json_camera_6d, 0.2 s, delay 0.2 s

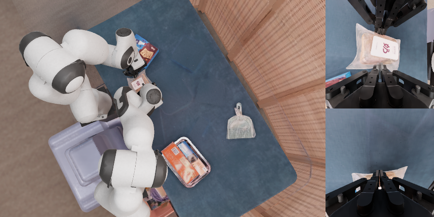R -102 -110 1356, -19 -18 96, -82 57 -6, 1. L -153 -187 1356, 6 47 88, -81 54 -23, 2. Camera 1383, 0 -10 -99
{"right": {"position": [-0.102, -0.110, 1.356], "rotation": [0.540, 0.802, 0.256, -0.819, 0.570, -0.059], "gripper": 0.001}, "left": {"position": [-0.153, -0.187, 1.356], "rotation": [0.589, 0.697, -0.409, -0.806, 0.544, -0.234], "gripper": 0.002}}

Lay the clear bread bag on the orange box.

{"right": {"position": [-0.098, -0.100, 1.353], "rotation": [0.539, 0.800, 0.264, -0.819, 0.571, -0.057], "gripper": 0.000}, "left": {"position": [-0.146, -0.172, 1.354], "rotation": [0.592, 0.693, -0.411, -0.804, 0.548, -0.232], "gripper": 0.000}}
